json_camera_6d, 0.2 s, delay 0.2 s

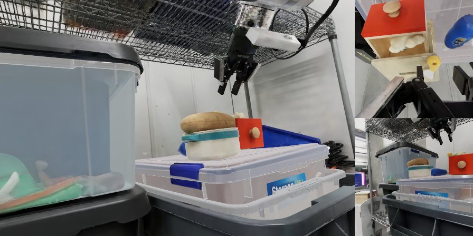R 147 -79 607, -20 85 48, -91 2 -42, 46. Camera 291, -9 -99 13
{"arm": {"position": [0.147, -0.079, 0.607], "rotation": [0.373, 0.523, -0.766, -0.905, 0.024, -0.424], "gripper": 0.046}}

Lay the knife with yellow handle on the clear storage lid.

{"arm": {"position": [0.138, -0.079, 0.622], "rotation": [0.364, 0.549, -0.752, -0.908, 0.031, -0.417], "gripper": 0.046}}
